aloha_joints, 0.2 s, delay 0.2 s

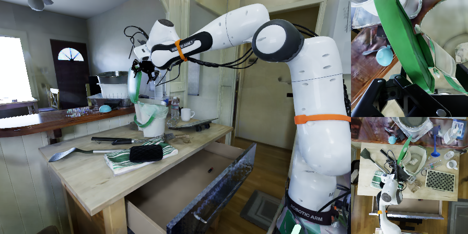R joints 12 13 -7 -88 -18 145 -116, 795 58 360, 71 -12 -69, -55 -70 -45, 72. Camera -3 635 403, 66 -71 -26, -73 -68 0
[0.211, 0.228, -0.114, -1.538, -0.309, 2.535, -2.022, 0.82]

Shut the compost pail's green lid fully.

[0.168, 0.125, -0.160, -1.793, -0.219, 2.801, -1.805, 0.82]
